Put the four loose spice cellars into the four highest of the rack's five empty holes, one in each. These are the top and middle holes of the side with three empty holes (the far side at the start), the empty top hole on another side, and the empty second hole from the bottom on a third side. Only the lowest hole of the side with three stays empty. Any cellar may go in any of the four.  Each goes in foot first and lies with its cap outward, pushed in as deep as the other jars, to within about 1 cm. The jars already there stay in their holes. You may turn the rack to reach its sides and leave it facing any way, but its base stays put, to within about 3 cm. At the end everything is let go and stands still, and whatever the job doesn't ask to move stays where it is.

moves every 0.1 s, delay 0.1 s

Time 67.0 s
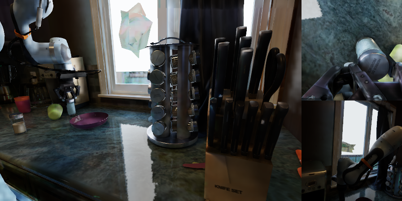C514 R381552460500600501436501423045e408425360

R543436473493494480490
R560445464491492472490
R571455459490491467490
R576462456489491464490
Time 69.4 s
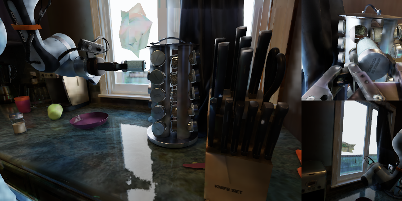C514 R480503399596503472472496404045e412411339

R501483512503497496490
R501485510502498496490
R500489506502499497490
R499493504
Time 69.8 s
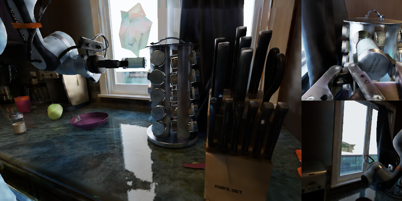C514 R481500401597501474474499403045e412411338

R498497503
R499499502
hold
R501502501
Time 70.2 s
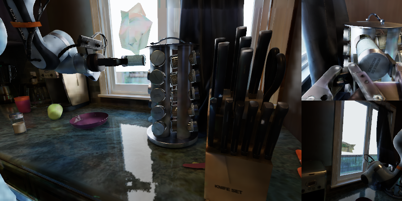C514 R480498402597500475475500403045e412411337

R501502500
R501503500
R500503500
R500503501
R499503501
R500502501
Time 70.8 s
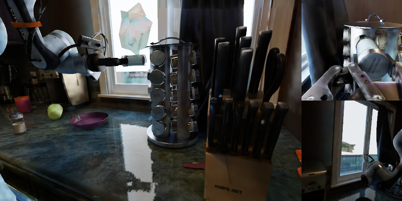C514 R480498402597500474474500403045e412411337

hold
hold
hold
hold
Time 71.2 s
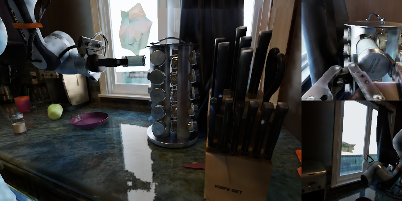C514 R481498402597500474474500403045e412411338

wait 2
R504500497
R508501496500499500490
R512501495
R515501495
R516502495
R517503495
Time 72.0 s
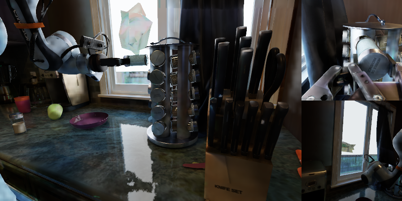C514 R483498401596499473473500404045e412411338

R513504496500497501490
R510504497500497502490
R506504498500497502490
R504504499500497502490
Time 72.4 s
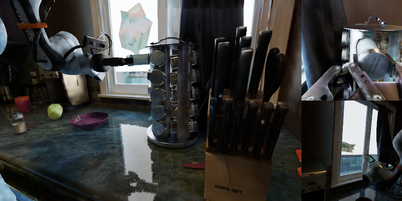C514 R486497400596498473473500404045e413411338

R504504499500497502490
R504504499500497502490
R503503498501497502490
R502501498
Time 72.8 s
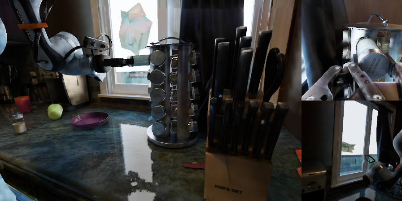C514 R486498400597498474474500403045e413411338

R500499498
R499498498
R498498499
hold
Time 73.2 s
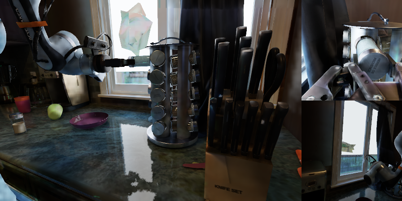C514 R487499400597499476476500403045e413410336

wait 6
R502501501
R504501500
R506501500
R507501500
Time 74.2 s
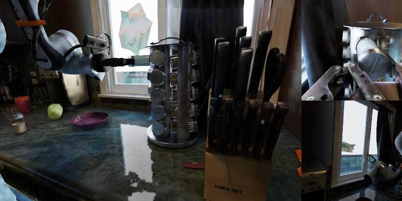C514 R487498399597500476476501403045e414410335

R507501499
R508500499
R508500499
R508500499
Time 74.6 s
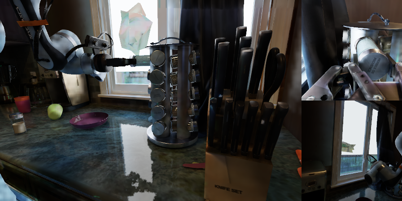C514 R489498399597500476476501403045e414410335

R506500499
R504500499
R502500499
hold
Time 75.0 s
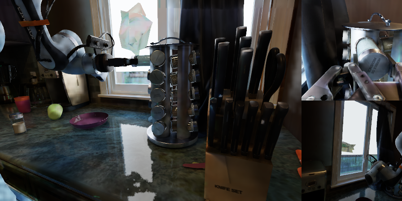C514 R490498399597500476476501403045e414410335

hold
hold
hold
hold
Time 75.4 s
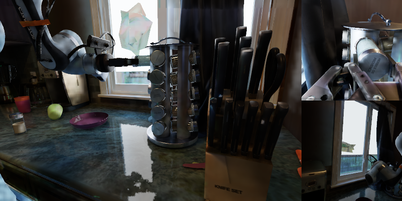C514 R491499399597500475475500403045e415410335

hold
hold
hold
hold
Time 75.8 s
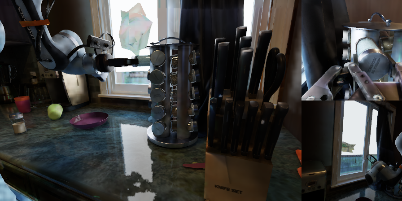C514 R490499399597500476476500403045e414410335

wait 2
R505500499
R509500498
R516500496
R522500495
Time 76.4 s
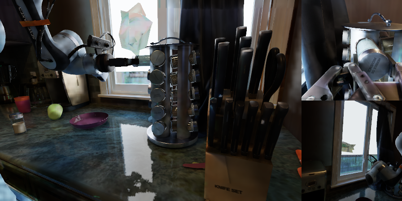C514 R491498398597499476476500403045e415410335

R527501494
R530501493
R530500492
R529500493
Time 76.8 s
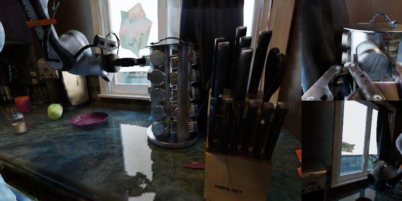C514 R499499397597499476476500403045e416410335

R520500495
R512500497
R505500499
R502499500
